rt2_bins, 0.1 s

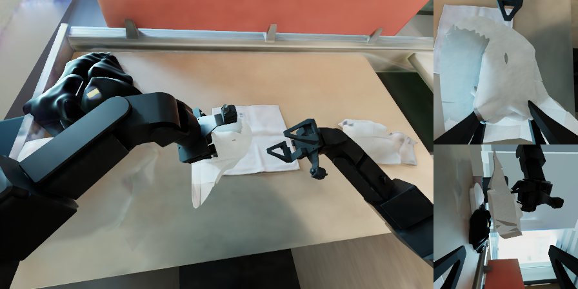R 395 -22 210, 0 100 8, -1 -8 100, 99. L 381 167 240, 5 -56 -83, -99 -10 0, 46. Camera 181 219 648, 44 -14 -88, -11 -99 10

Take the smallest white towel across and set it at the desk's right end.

0 128 128 128 128 128 128 1 128 128 127 129 129 128 255
